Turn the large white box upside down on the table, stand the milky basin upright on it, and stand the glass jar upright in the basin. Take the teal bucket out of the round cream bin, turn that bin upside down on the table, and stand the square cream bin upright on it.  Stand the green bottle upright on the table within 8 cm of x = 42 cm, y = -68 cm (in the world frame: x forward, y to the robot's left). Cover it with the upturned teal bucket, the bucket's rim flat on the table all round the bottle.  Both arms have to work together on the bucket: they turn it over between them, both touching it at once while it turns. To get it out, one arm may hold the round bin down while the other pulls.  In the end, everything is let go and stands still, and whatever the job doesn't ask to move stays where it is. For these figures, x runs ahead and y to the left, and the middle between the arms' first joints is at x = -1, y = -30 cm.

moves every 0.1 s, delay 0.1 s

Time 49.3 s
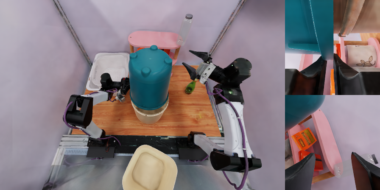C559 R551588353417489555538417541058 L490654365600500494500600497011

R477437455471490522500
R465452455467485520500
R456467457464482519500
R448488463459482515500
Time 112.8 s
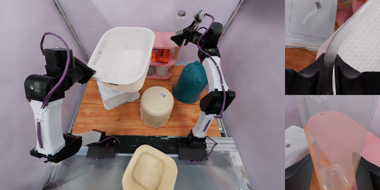C559 R539599409416490553553501585060 L433608346482556581565445552013

R425498462499476500490 L447520523508461502490
R428501462500478500490 L462524531509470503490
R428504462501478500490 L472525535509478503490
R429510463501479500490 L481522533510484503490
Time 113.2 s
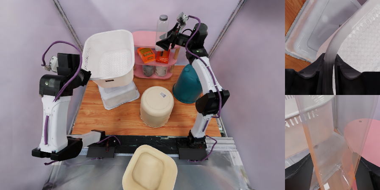C559 R517599397406490532532501595060 L423621352459558571548448571013

R430518465500479500490 L486517530510489503490
R430528468498480499490 L488512527512490503490
R430535471497480499490 L489511525513491503490
R429540474497481498490 L489522517511492504490
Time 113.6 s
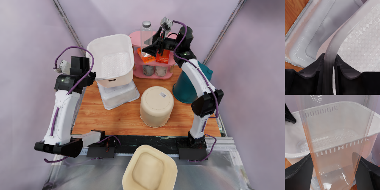C559 R496600383401488511512498599060 L423632360457559569545448572013

R429545476496481498490 L488532509509492504490
R429546477496481498490 L488530502507492505490
R428543476497480498490 L487524499506493505490
R433534477498480499490 L487506502508493505490
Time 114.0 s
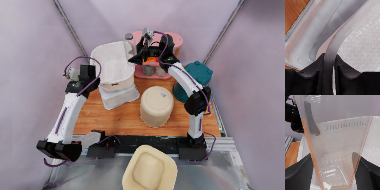C559 R475612375401490492492501600060 L423647360456561566545450575013

R438525477499480500490 L487494503509493505490
R460514483500486500490 L488486504510493505490
R478508489500492500490 L488485503509493505490
R492505495499497499490 L487487502508493505527
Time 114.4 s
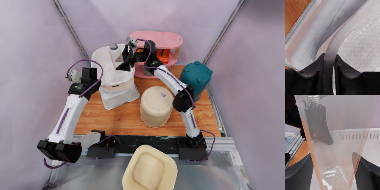C559 R461618369404490476476501597060 L423649360456560567544449574013

R497502499 L487488501507493505527
R496502499 L488491500506494505525
R496502499 L489506493497496507500
R497502499 L491519492490498507500
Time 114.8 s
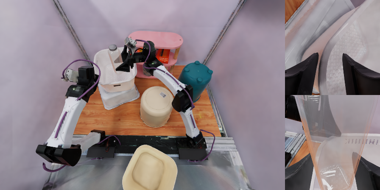C559 R461617369404489475475500597060 L421640363453548574539436566039

R496504500 L495523492488499506500
R496508500497499498490 L497520493489501504500
R496509501497499498490 L496509489491502503500
R497508500498499498490 L495495485493502502500
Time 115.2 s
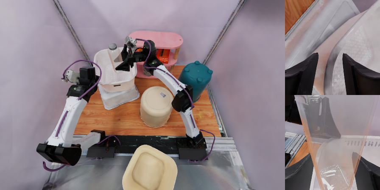C559 R460617369404489475475500597060 L419644362449551570540443571039

R498505499 L493482482496502501500
R499501498 L491473479497502500500
R500497498 L490465477
R501496499 L491459477
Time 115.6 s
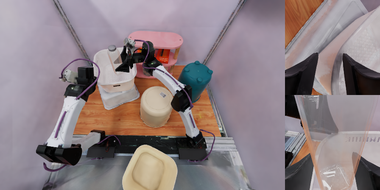C559 R460619369404491475474503597060 L416640358447553567541447574040

R501496499 L504456483498517500540
R501497500 L515456488495530501540
R501498500 L529458495493543504534
R501498500 L540461499493550506507
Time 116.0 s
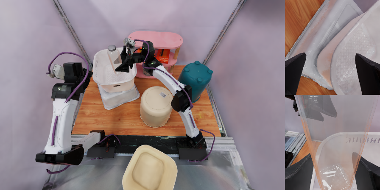C559 R460619369404490475474503597060 L415627354456553573552449568081

R501498500 L548466500494555509500
R501498500 L550467498497556510500
L548465494501556512500
L546462492506555513500
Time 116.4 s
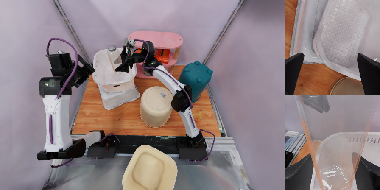C559 R460619369404490475474502597060 L425618355487556582582459541084

L546461492510555513500
L546461492513555513500
L546460495517554512500
L546459498520554511500
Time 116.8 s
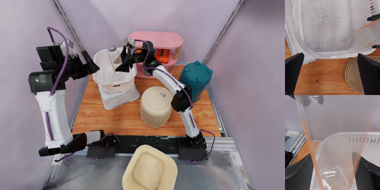C559 R460619369404490475474502597060 L434609356519551584595470497084

L547458501523554510500
L548456504525553509500
L548457506528552507500
L547458506529552505500
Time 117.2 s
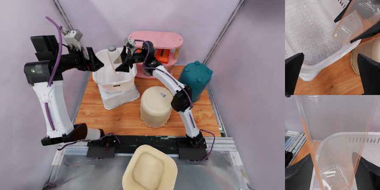C559 R460619369404490475474502597060 L444600361550540577586484452084

L537468498523540502500
L527474492517528500500
L519482484510518498500
L515482483508513497500
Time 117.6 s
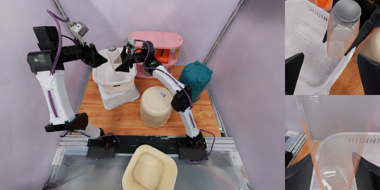C559 R460619369404490474474502597060 L449596365568533566571495430084

L513483484507510497500
L512484485506508497500
L510485487505507497500
L508486488505505498500
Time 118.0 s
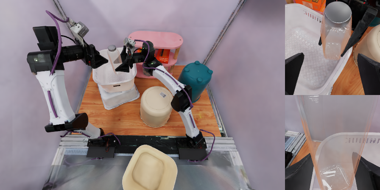C559 R460619369404490474474502597060 L451595363571530563567496426084

L506489491504504499500
L503494494502502499500
L501497498
L500501502
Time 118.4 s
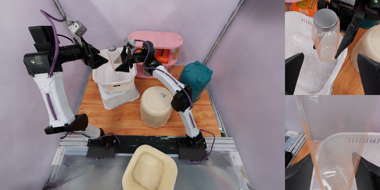C559 R460619369404490474474502597060 L453592360574527561564498423084

L499503504
L499503504
L499502504
L499502504
L499503504
L499502503
L499502503
L499503503
L502508510
L505514517
L513518524
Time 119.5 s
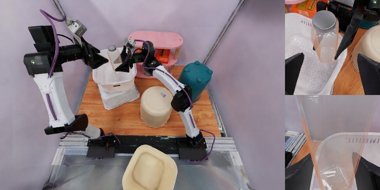C559 R460619369404490474474502597060 L454593362575527561563499423084

L518517526
L523509525
L525505525503497500500
L520504524502496500500
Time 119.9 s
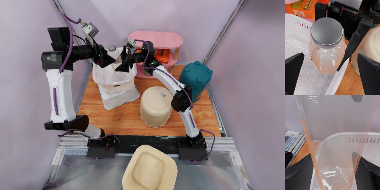C559 R460619369404490474474502597060 L462598369576528558561498421084

L515506523501496500500
L506508519499495500500
L501508514499496500500
L498507509498496500460
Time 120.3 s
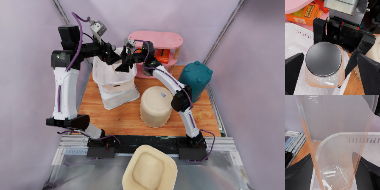C559 R460619369404490474474502597060 L467599373575527560563499422084

L498505506499497499460
L498505504498498499460
L499506503498499499460
R499497499 L498504502499499500460
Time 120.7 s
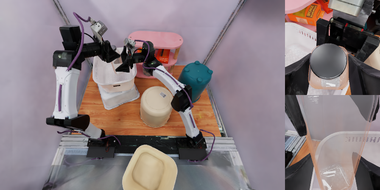C559 R460620370404491474474502597060 L467599374575527561563499423051

R499497499 L498503501499499500460
R498496498500500501526 L498502500
R498496498500500501526 L498502500
R498496499500501501525 L498502500
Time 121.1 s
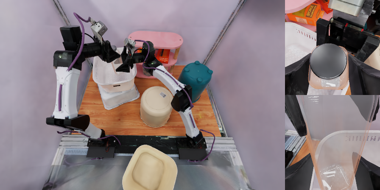C559 R460618369404490474474500597082 L466601375574528561564497423051

R498501499 L499496498
R496510502496500498500 L500490498503501499490
R495516503495500497500 L501490498503501499490
R495517504495500496500 L501490498503501499490
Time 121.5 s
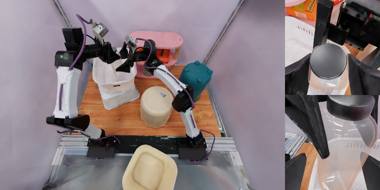C559 R461614368404488474475497597085 L466603375573530561565496424051

R511520509496502497500 L502487498503501499490
R527522513496505497500 L501483498503501499490
R543522517497507497500 L501481498503501500490
R555507518501509500500 L501484498
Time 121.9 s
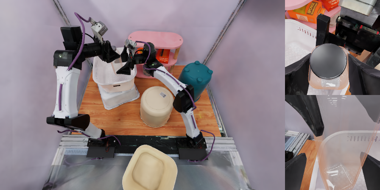C559 R463624369403492477477507597085 L466598375573527562565499424051

R545490514505507503500 L501493498
R529485505507503504500
R512488499506500503500 L501503498
R504499496503498501500 L501501499
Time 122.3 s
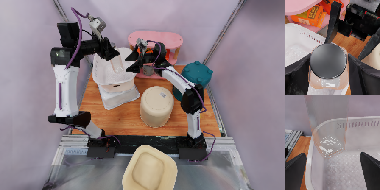C559 R475620374402490485485502599085 L466596375573528562565498424051

R503504497
R503504497
R503502497
R503500497
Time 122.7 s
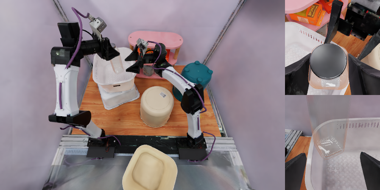C559 R475622374402490484484502599085 L466597375573529562565498424051

R503498498
R502498499
R502497500
R502498501
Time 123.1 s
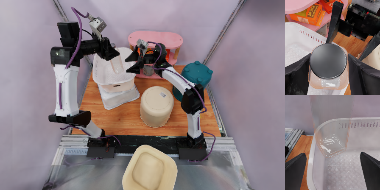C559 R475622373402490483483501598085 L466596375573528562565498424051

R501498502
R501499501
hold
hold
R504502482499496498460 L486493515502486499490
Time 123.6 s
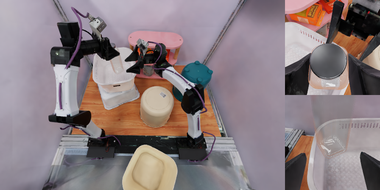C559 R475621373402490483483501598085 L466596375573528562565498424051

R509505462499491495460 L471485529503472499490
R508506437499487493466 L461485537503463499490
R503503419500485492493 L456486539504459499490
R495504408500482492500 L459488541507462497490
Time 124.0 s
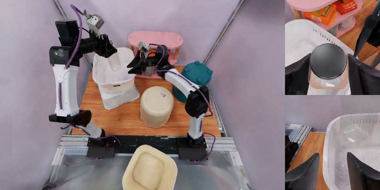C559 R479621360403494476476504597041 L459594381557528577580500440051

R491508405498481492500 L463487542510465496490
R491515410496481491500 L473501541510473496490
R492521415494481489500 L481512535510479496490
R492522415494480488500 L488530527509485496490
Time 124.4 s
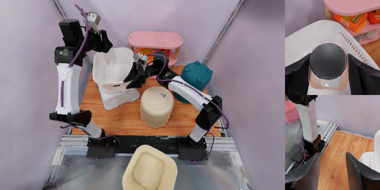C559 R477619329410499457457506590041 L451600393537527589592501461051

R493520414494480488500 L493538520509489497490
R496522412496479489500 L496539516511492497490
R499523412497478489500 L498537517513494497490
R501525413500478491500 L499538517512495497490
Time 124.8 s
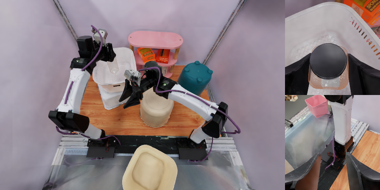C559 R476620301421505439440512579041 L451625398532532589594500466051

R503527414502479491500 L499542516510495497490
R505532415504479493500 L499532513509495497490
R505533416507480494500 L499523511509495497490
R506536418509481496500 L499511509509495498490
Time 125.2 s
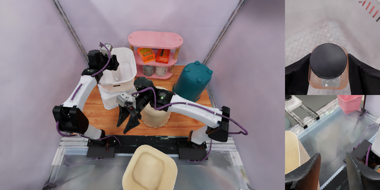C559 R478625273438510422423513562041 L451643401532533589594500466051

R506537419511482497500 L498511507506495498490
R506537429511483499500 L498510504503495498490
R505535439511484500500 L497510502501495498490
R501528465508490500500 L497510501500495499490
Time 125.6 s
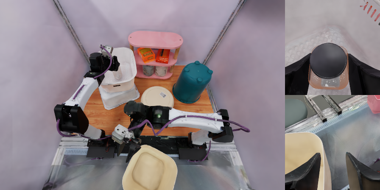C559 R481631248456518412412507546041 L452643403533527591594501466051

R497524484505495498500 L497510500499496499490
R493520497503499497500 L497510500499496499514
R492518499502499497500 L497510500499496499510
R493517498501499497500 L497510500499496499509
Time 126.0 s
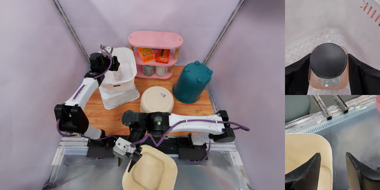C559 R482633244458520412410504544041 L452642403532525591594501467061

R493517498501499496500 L497511498497497499500
R494515498501499496500 L498510498497498500500
R497510498 L498506498
R500503498 L499505498498499500525
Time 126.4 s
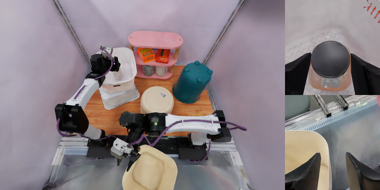C559 R480638244459523412410508544041 L451644403530525592595500469060

R501496498 L500504498498500500525
R501494498 L500503498498500500518
R501494499 L501502498
R500495499 L501502498
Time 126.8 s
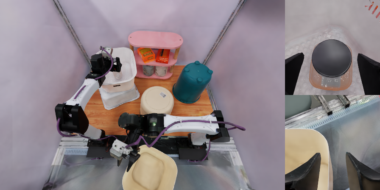C559 R480638244460524412410508543041 L451645403529526592595500470085

R500495500 L501502498
R500496500
R500497500 L498487495
L497473490
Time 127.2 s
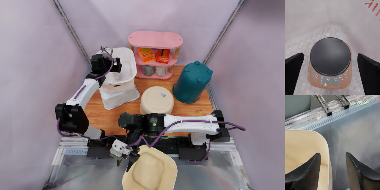C559 R480638244460523412410507543041 L451646403529528592595500470085

L495458484
L493442481504500500500
L488435469505500500500
L483441459504500500500
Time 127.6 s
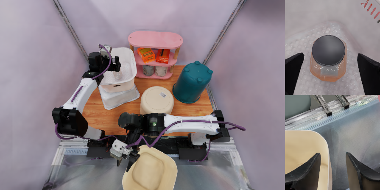C559 R480638244460523412410507543041 L450636397529528591595499470085

L479449447
L477453440
L485467457
L494480475
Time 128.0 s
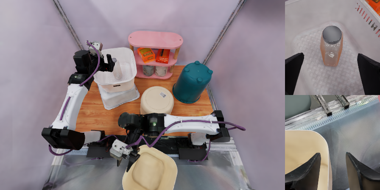C559 R480638244460523412410507543041 L443621381527526593596499473085

L500494493499503501500
L501503501498503501500
L500500503
L500498504
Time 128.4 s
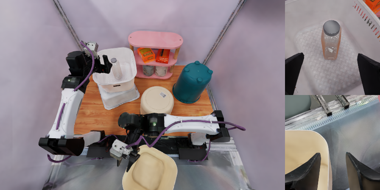C559 R480638244460523412410507543041 L443621378528527592596498471085

L501497504
L500495503
L499493501
L499494500
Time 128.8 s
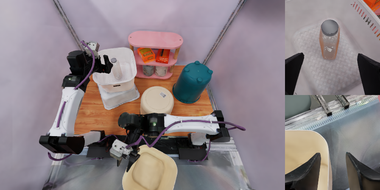C559 R480638244460523412410507543041 L444621379530527591595499469085

L499496500
L499498500
L500498500
R503509496500501501500 L500498500
R506518491500503501500 L500498500
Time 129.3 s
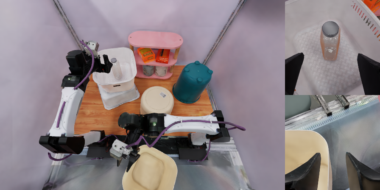C559 R480637244459523412410506543041 L444620379530527592595499469085

R507530491
R504537494
R497533499500503500500
R495530501500503500500
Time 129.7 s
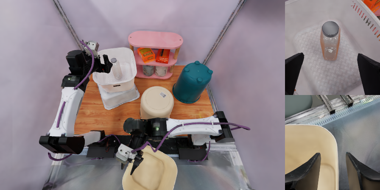C559 R484647241460523411410507543041 L444620379530527592595499469085

R495519501
R495512501
R496508502501502500460
R497510502501502498460
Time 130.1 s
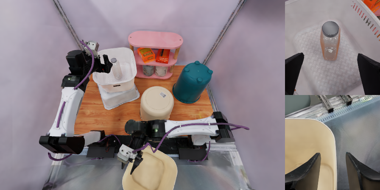C559 R483649241459521411410505543026 L444620379530527592595499469085

R498511502501502498474
R499511501501502497500
R499511501501502497500
R500510501501501497500
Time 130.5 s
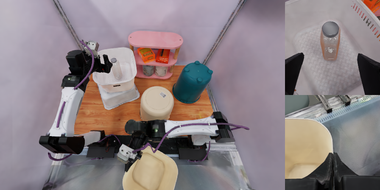C559 R482649241458521412410505544002 L444620379530527592595499469085

R500502501501501497498
R500494501501501497498
R500487501501501497498
R500480501
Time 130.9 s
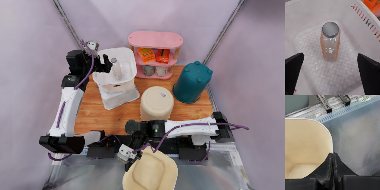C559 R482649241458522412411505544002 L444620379530527592595499469085

R499473500
R500467499
R500469498
R502475497498498502498
